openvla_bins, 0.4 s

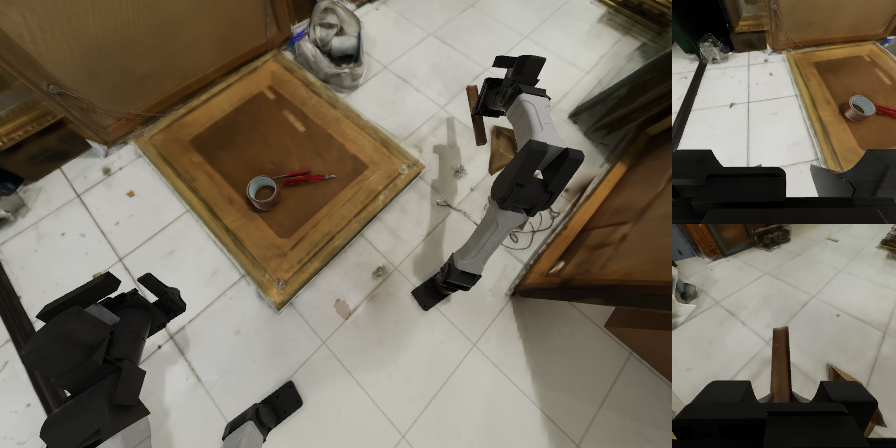R 470 -372 810, 8 -49 87, 99 13 -2, 23. L -373 167 515, -42 -37 83, 83 -52 19, 74. Camera 780, 1 -33 -94

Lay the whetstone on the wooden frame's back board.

39 119 139 128 115 89 0 128 128 128 128 128 128 255
